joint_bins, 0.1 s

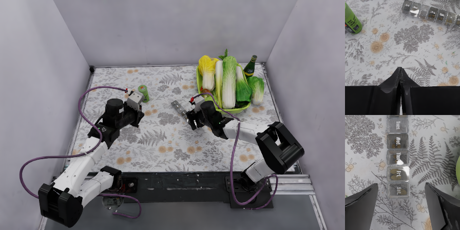R joints 37 86 39 12 1 1, 318 -76 71, 67 46 -58, 58 -82 2, 64. L joints -20 52 41 -18 13 7, 273 171 191, 73 -50 -47, -56 -83 0, 0. Camera -197 11 943, 52 3 -85, 0 -100 -3

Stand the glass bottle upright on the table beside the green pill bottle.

126 125 128 119 129 128 178 128 126 134 114 123 126 0
